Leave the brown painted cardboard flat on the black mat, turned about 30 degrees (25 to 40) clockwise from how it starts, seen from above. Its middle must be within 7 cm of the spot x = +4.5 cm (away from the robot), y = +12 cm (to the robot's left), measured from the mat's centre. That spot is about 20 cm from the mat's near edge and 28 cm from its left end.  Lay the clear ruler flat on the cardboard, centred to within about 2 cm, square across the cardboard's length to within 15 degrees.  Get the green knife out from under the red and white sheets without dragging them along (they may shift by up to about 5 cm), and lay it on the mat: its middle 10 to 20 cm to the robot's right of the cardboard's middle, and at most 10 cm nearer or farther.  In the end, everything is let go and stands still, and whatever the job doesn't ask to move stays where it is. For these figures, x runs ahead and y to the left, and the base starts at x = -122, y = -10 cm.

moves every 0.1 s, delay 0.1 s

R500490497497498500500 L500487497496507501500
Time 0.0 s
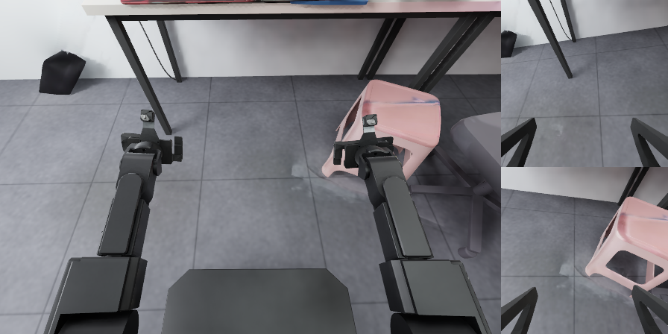C559 R575632348509555583599484500099e581607231 L433629350487553584598518504099e429606232

R501479494495497501500 L501475494491514502500
R504466496498496500500 L492459495493515504500
R504464496498496500500 L491456497493515504500
R505466495497497500500 L496455500494516504500
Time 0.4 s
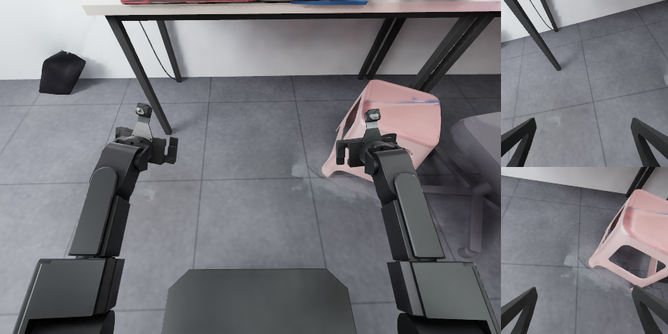C559 R574627344503565576599486507099e584606231 L435622345504567574597515480099e419602234

R506464497498497500500 L494455501495516504500
R506461498499497500500 L492458499494515504500
R507461499499497500500 L492460499493515504500
R506462498498496501500 L494460499493515504500
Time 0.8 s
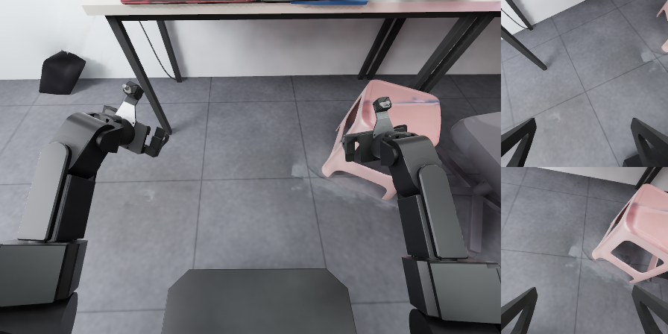C559 R574617341498572570598489514099e589604233 L435609342520576562589512456099e407594240

R506463498498497500500 L493460499494515505500
R507463498499497500500 L497464498494517505500
R504464497498496501500 L497467497493517505500e462457524
R507464496498497500500 L496470498493516506500e461451523
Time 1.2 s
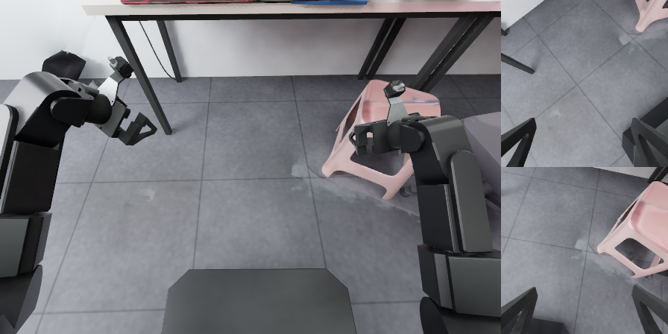C559 R574607338492578562597493521099e593602237 L437595340533582547575507434099e396583248

R506463497499498500500 L489474495494516510500
R504465496498498501500e525485514 L497475496494517506500
R503466496498497501500e531480514 L500477496495516506500e480458521
R504467494497496498460 L497478497496516507500e479453520
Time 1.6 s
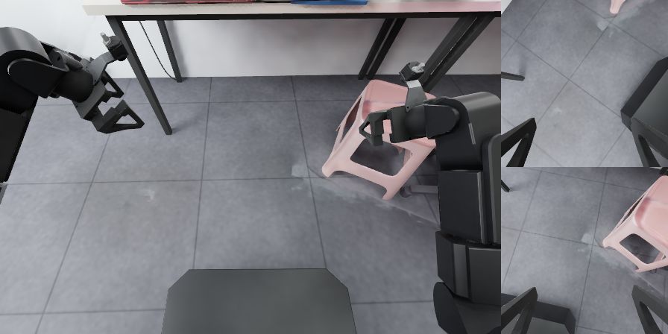C559 R576597335488582556597497525099e602596241 L438586337537588531556505417099e386567256

R498468493497496501460 L492478495496517510500
R497469492498496501460 L497481497497516508500
R502470491497496499460 L501483496497517507500e489453519
R498471490497496501460e544450512 L498484495498517508500e490451517
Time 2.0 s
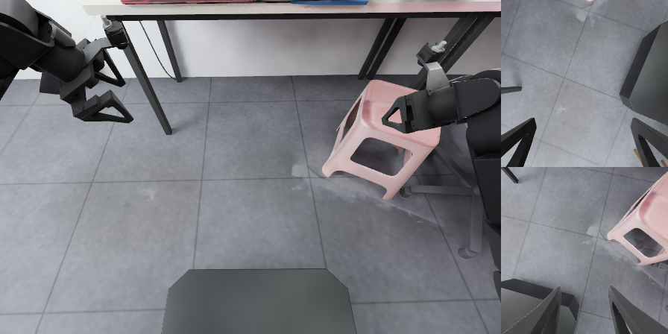C559 R575587331481586548596505528034e618582246 L439578333535592516531504405099e381551263

R497472490497497501467e536453511 L495483497499517509500
R497473487497497502487 L500485495499517507500
R494473488497497504500 L501487497500517507500
R493475487497498505500e519466505 L500487496500517508500e502462515
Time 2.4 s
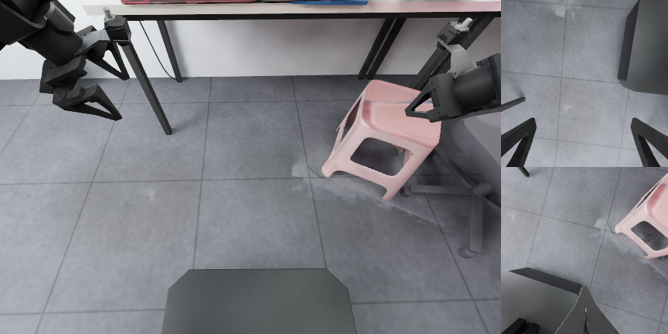C559 R573578326474588540594515530000e630566249 L440573330531595506504505400099e380536270

R497475488497499503500e519464504 L499487497501516508500
R497477487498500503500 L500488496501517507500
R493479487498500505500 L502489496501517507500
R491480485497500507500e509482499 L504488497501517507500
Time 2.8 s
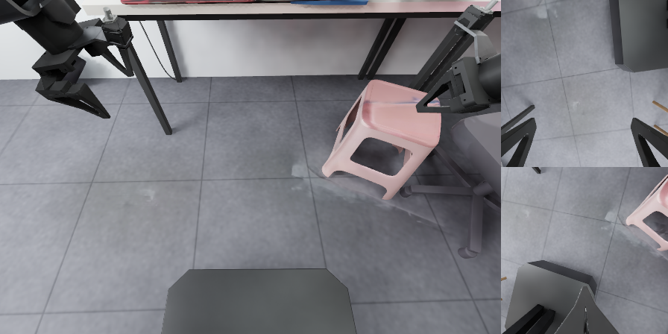C559 R571572320467589532593524528000e635556250 L441569327522597500480504402099e381525275

R495477488499501505500e510478498 L507486497501518507500
R499485493 L506492500501511505500
R495489492500499502500 L506492500501510504500
R494489490498500504500e507483498 L505493498501512504500e509476509
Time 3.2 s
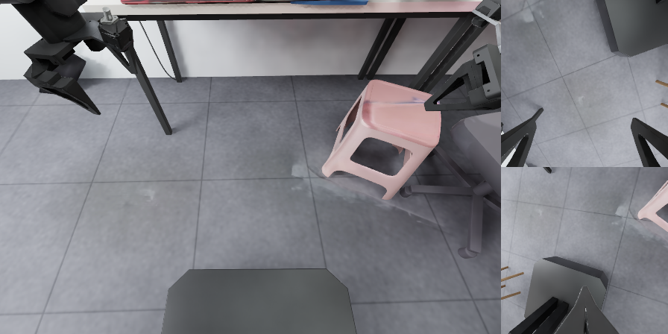C559 R571566316463588529592531525000e638551249 L442566325516599496462502408099e384515279

R495486492500500504500e509478497 L507489500502512504500e511472511
R502489496 L503491502502507504500
R496489491499499503500 L504492499501511504500
R492486487497500506500e505485497 L507491495500517506500
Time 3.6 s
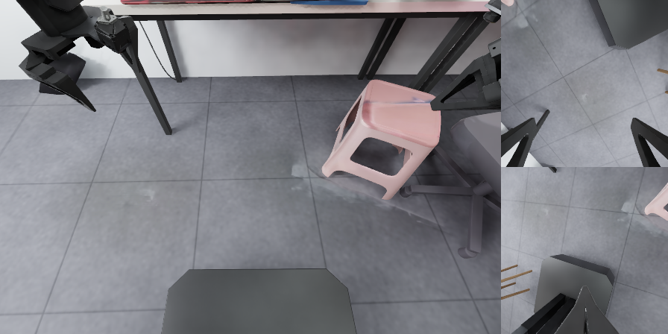C559 R569563313458587526590537523000e640546248 L443564323512599494449501414099e387509282

R495486493500500503500e505485498 L509489500502511504500
R503490499503500498500 L505493502502505502500e507487505
R499498500 Le502492501
R498499499 L499496502
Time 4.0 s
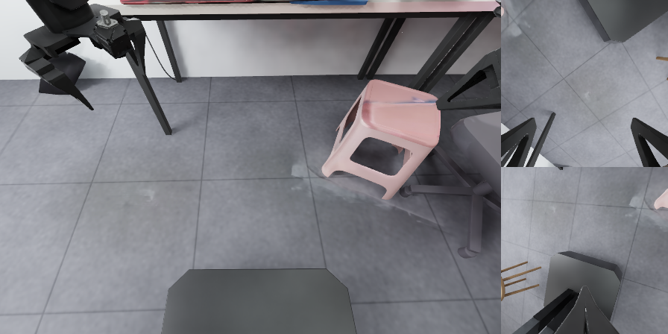C559 R569560311455586526589540522000e641543247 L445563323508599493441499419099e389506284

R498498499 L501496502
R498498500 L501497501
R498499500 L501497501
L501498501
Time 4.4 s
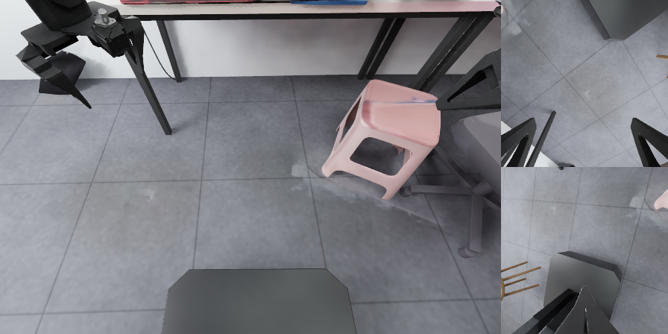C559 R568560311455586526589540522000e641543247 L445562323508600494441500419099e389505284

hold
hold
hold
hold
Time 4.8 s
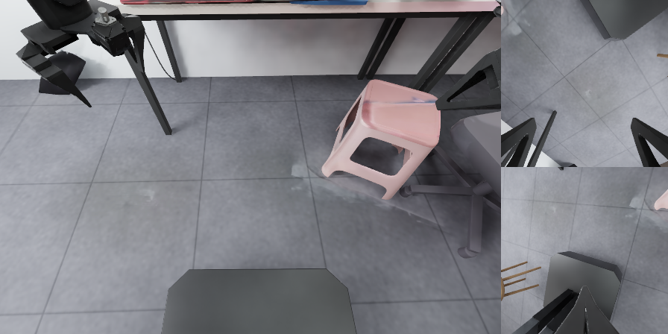C559 R568559311455585526589540522000e641543248 L445562323508600494440500420099e389504284

hold
B505500499
B510500499
B515500498
B519500498
B521500498
B521501498
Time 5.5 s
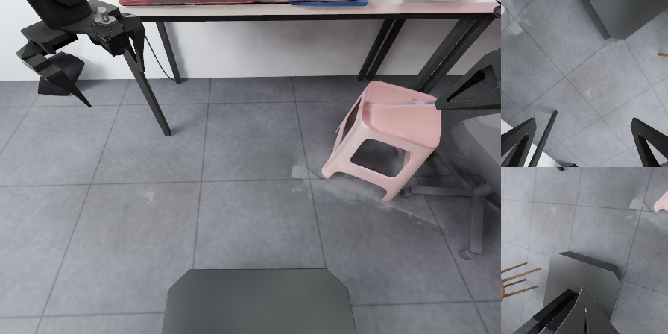C560 R570558314455585526589540522000e643541250 L447560327508600494440500420099e391503287

B521501498
B520501498
B520501498
B520501498
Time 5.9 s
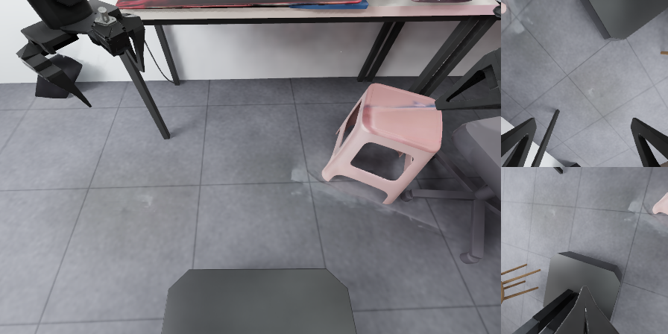C559 R570562316455585526589540523000e643545253 L446564327508600494441500419099e391507287

B520501498
B521501498
B521501498
B521501498
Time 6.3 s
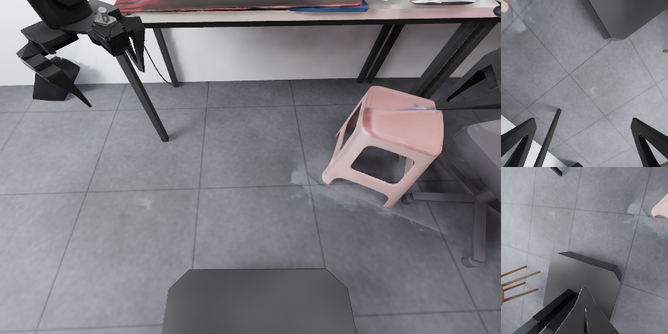C559 R571560314455585526589540523000e644543251 L447562326508600494441500419099e392505286

B521501497
B520501497
B520501498
B520501498
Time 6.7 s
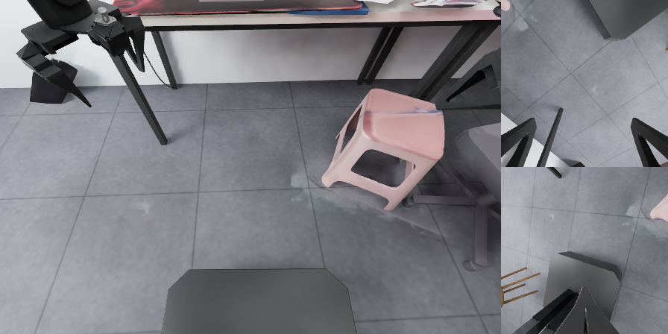C560 R571557314455585526589540523000e644540250 L448559326508600494441500420099e392501286

B520501498
B521501498
B521501498
B521501498
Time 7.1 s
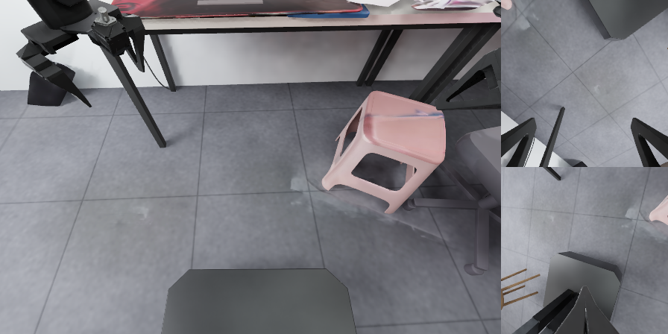C559 R563558312455585526589540522000e636542248 L440561324508600494440500420099e384503285

B521501498
B520501498
B520501497
B520501497
